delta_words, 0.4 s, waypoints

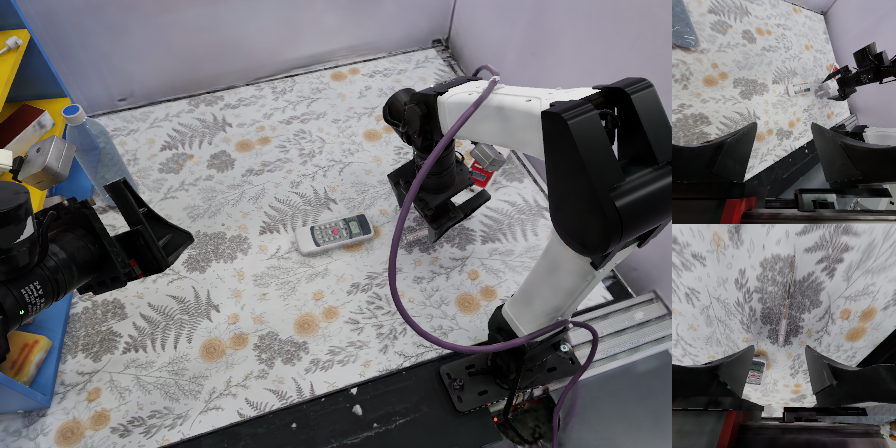R 141 648 466, 23 96 13, 50 0 -87, 82. L -216 470 303, 30 48 82, 87 -49 -3, 84. Camera 702, 0 82 57, 100 0 0

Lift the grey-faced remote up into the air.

R left 28 up 15 near 1 tipaway 2 ccw 31 open 2 L right 0
